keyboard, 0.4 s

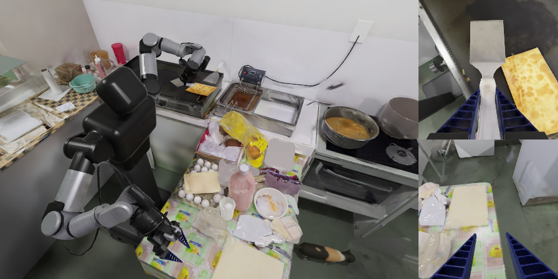R -90 857 241, 70 61 -37, -46 0 -89, 51. L -153 790 1268, -33 84 43, 80 1 60, 30. Camera 1108, 0 72 69, 100 0 0

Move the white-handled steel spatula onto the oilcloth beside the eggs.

R> x1 L> d1 r2 w1 e4 x30
